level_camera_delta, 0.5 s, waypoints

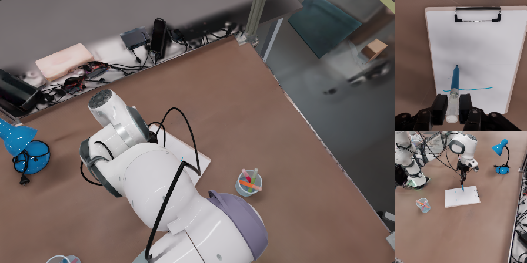R -144 954 292, 26 95 -16, 54 -1 84, 16. Camera 1084, 2 92 39, 100 -3 0

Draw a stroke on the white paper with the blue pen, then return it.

R489503481500500500484
